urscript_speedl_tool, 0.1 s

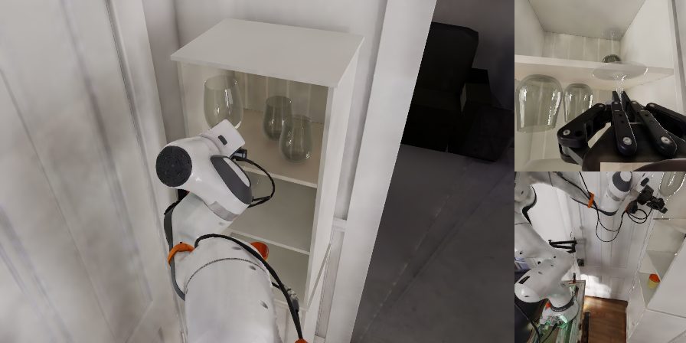R -72 572 831, 21 49 84, -97 3 22, 9. Camera 1124, 0 61 79, 100 0 0

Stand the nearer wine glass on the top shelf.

speedl(in_tool([-0.058, -0.002, 0.101, 0.00, 0.00, 0.00]), a=5)
rq_move(255)
